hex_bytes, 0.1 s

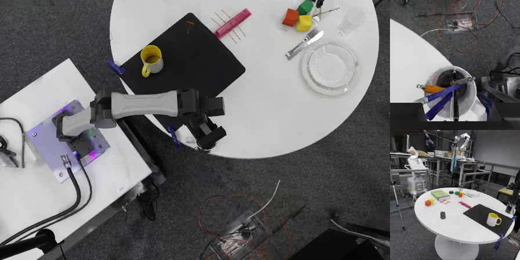R 18 1078 224, 22 91 -34, -84 0 -54, 26. Camera 1208, 1 98 20, 100 -1 0

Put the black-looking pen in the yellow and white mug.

7F77FC81E800800800A6D
